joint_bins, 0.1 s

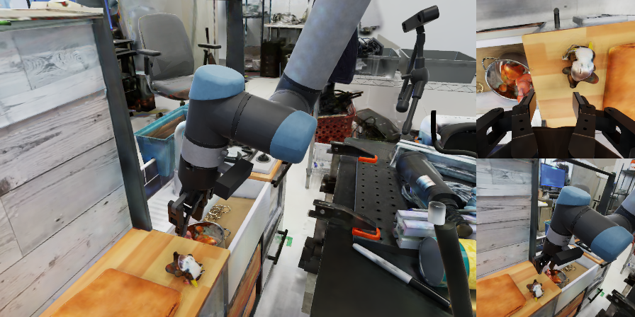R joints -177 -46 114 -173 -91 187, 590 159 207, 25 -1 -97, 6 100 1, 46. Camera 312 572 587, 35 -82 -45, -92 -39 0

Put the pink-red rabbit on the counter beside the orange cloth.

117 134 125 126 141 95 120
